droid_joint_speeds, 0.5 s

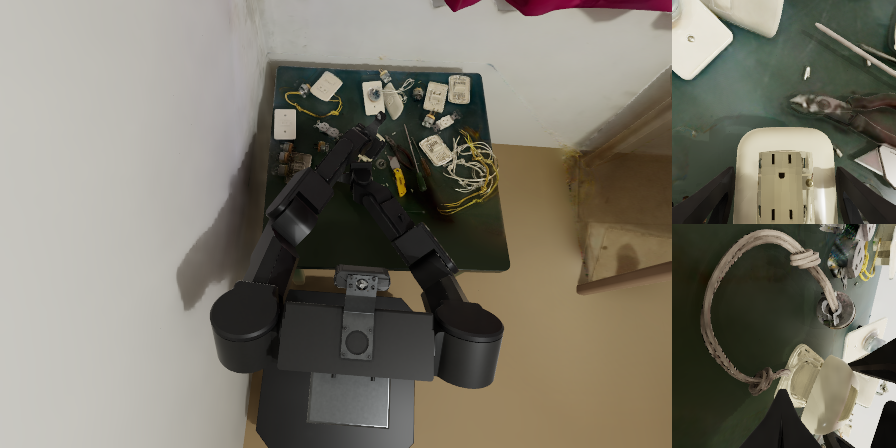R joints -32 3 43 -70 42 33 42, 560 -8 32, 78 7 -62, 61 5 79, 0. L joints 53 5 -44 33 30 -10 -42, 643 -49 49, 48 -37 -79, -61 -79 0, 66. Camera -12 46 1195, 30 1 -96, 7 -100 1

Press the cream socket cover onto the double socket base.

[0.00, 0.00, 0.00, 0.01, 0.00, 0.00, -0.01, 1.00, 0.01, 0.00, 0.00, -0.02, 0.01, -0.03, 0.01, 0.40]
